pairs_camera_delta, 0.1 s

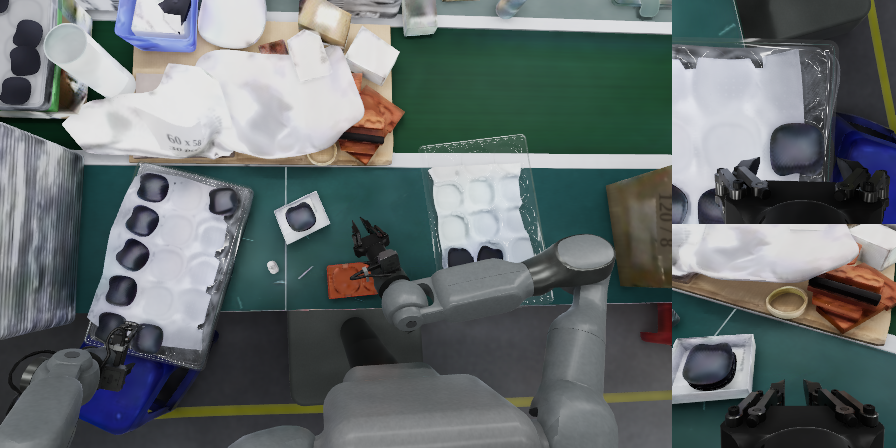R 58 -7 1029, -30 -57 77, 92 -38 8, 23. L -479 293 931, -5 9 99, -20 97 -10, 89. Camera 1128, 5 -8 -100

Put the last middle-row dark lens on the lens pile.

R: position x=+0 y=+0 z=+0 rotation rx=+0.0 ry=-0.1 rz=+0.1 grip=+1 | L: position x=-1 y=-1 z=+1 rotation rx=+0.3 ry=+0.0 rz=+0.0 grip=+1
